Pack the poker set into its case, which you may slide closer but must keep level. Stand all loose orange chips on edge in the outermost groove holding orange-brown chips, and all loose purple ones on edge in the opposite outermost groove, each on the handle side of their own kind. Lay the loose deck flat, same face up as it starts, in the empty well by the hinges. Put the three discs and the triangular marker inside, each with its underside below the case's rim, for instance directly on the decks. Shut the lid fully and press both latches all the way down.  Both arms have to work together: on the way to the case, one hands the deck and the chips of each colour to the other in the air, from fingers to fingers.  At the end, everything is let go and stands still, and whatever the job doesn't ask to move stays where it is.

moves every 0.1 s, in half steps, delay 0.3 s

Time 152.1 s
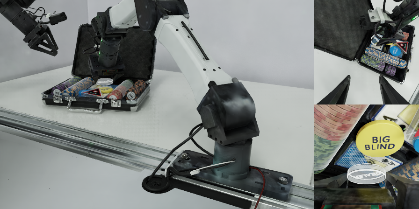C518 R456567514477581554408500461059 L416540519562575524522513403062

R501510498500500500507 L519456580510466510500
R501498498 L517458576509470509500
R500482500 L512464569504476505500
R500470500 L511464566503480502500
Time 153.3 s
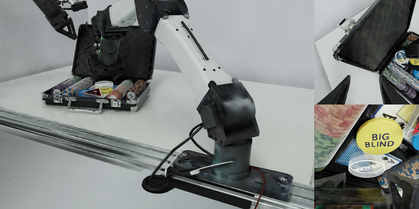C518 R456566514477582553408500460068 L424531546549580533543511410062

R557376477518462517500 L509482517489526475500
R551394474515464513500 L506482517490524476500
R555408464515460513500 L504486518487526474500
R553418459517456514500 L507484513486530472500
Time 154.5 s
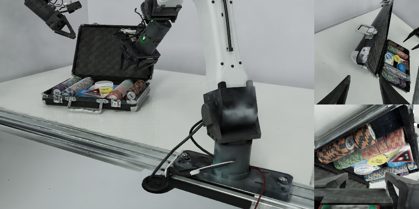C518 R480553492447576537435491425062 L423533556575566498518478404062

R557472447530462524500 L501486498484526471500
R551474446531464522500 L504484493485524473500
R532470459528470520500 L502482488489518478500
R526470462524472518500 L508484486488516477500
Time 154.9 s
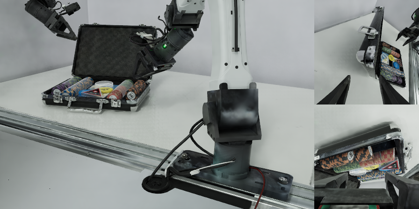C518 R489555483436569534446492416062 L423534559581557485504469405062

R520468468522474517500 L514488487487516479500
R517470470519478515500 L514488492490512481500
R513470477514486512500 L520494488491510483500
R504468484510490510500 L522492480493506487500
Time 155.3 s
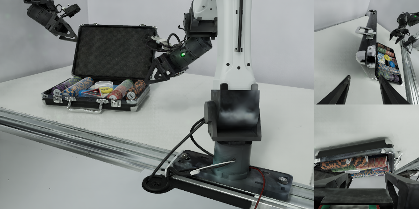C518 R496556477427561531458496409062 L424535559584548474492463407062

R500466488507492508500 L526488482495506488500
R500466488507494508500 L528494483495506488500
R500468488505496507500 L526496482494504490500
R500468488505496507500 L525500484493504492500
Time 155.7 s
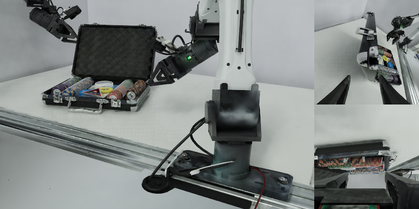C518 R498556476424558530462499408062 L425536559585544471488462408062

R500474491503498506500 L524504486492502493500
R502486492 L524504486492502493500
R502500492 L520504484491500495500
R502508492493500501500 L515500485491500495500
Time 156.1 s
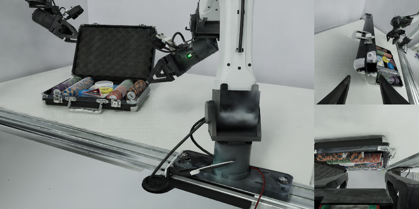C518 R497552476423555531464502407062 L428536558585542470486463408062

R500508496 L511496488493500496500
R501506498 L510490490494500494500
R501504503 L509488489494502494500
R501504503 L507490488494502494500
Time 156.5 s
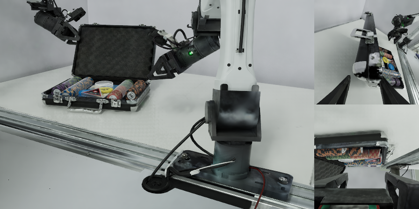C518 R498552475422554530464500407062 L430538558585542469486462409062

R500502504 L507490488496502495500
R500502504 L503492490
R500502504 L502494492
R500502504 L499494497
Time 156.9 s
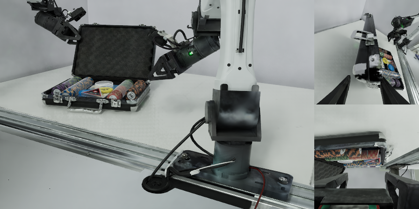C518 R498552474422555530464499407062 L431537557586540469485461409062

R500502504 L499494497
R500502504 L498496499
R501502503 L498496499
R501502503 L498496499
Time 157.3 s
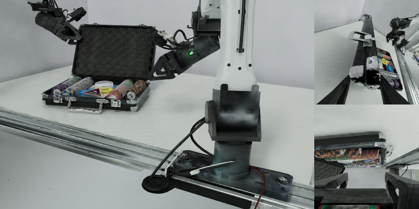C518 R498552474422555530464499407062 L431537557586539468484460410062

R503502504 L498496499
R501502503 L498496499
R501502503 L500496500
L500496500
L500496500
hold
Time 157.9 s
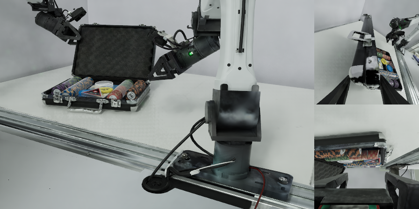C518 R497552474422555530464499407062 L431537556586539468484460410062

hold
hold
hold
hold
hold
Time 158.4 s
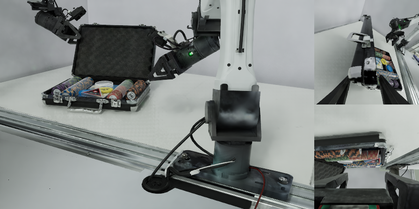C518 R497552474422555530464499407062 L431536556586539468484460410062

L498498495505500498500
L496494486509502496500
L495482472521504491500
L495470463531506485500
L495466451543508481500
L495462444548510479500
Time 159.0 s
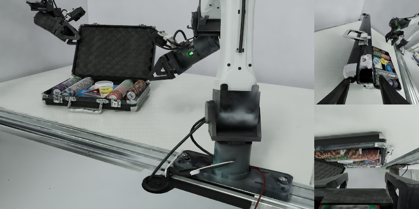C518 R498552474422555530464499407062 L430537554586539468484460410062

L494468437552512477500
L495474435555514476500
L495482435558514475500
L496488434558514475500
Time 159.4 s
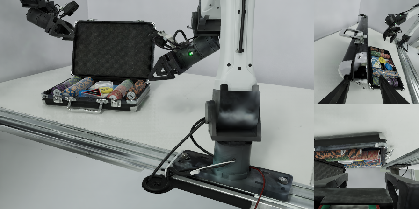C518 R498552475422555530464499407062 L428531544588538473480479404062

L496496434559512476500
L498502435559512476500
L499510437561510477500
L497514443562510480500
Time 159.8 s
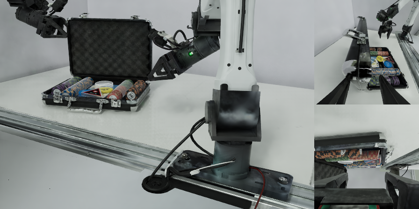C518 R498552475422555530464499407062 L425529533590536477475501403062

L498522451564508483500
L498526455566506484500
L498536462569502488500
L498542467569500491500
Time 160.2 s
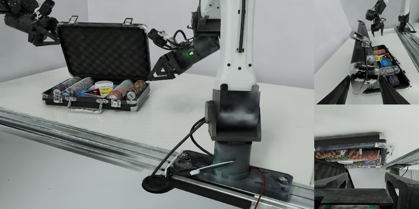C518 R498552475422555530464499407062 L423531517593531480470530409062

L502544476570498494500
L503540486572498494500
L506538494570498498500
L505536503571498501500
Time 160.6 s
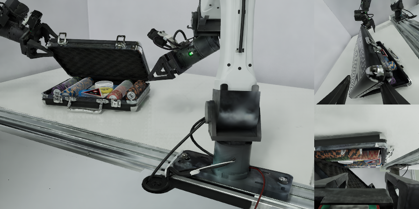C518 R498552475422555530464499407062 L421537504593532483468553422062

L507536508570500505500
L507540508570500507500
L508544511568502510500
L509548512567502512500
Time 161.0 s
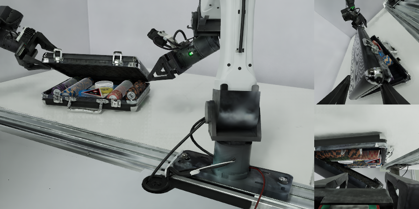C518 R498552475422555530464499407062 L421544499593535487465570437062

L509544517563502515500
L510540519560502515500
L507530525554502514500
L503526527548500513500
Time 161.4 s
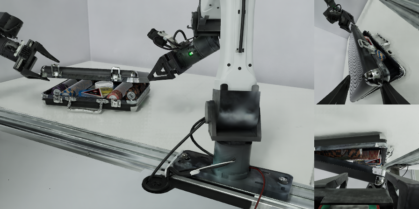C518 R498552475422555530464499407062 L420552494589544491456580459062

L492516535536496509500
L481510538527494506500
L472500537520494502500
L469494535515494502500
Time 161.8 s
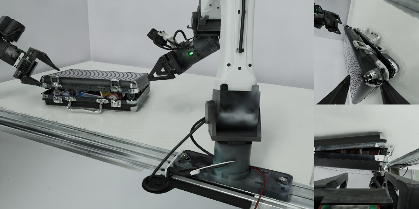C518 R498552475422555530464499407062 L420558492585552495448583479062

L475476525512498500500
L477464512505502503500
L484462507503504504500
L491456511
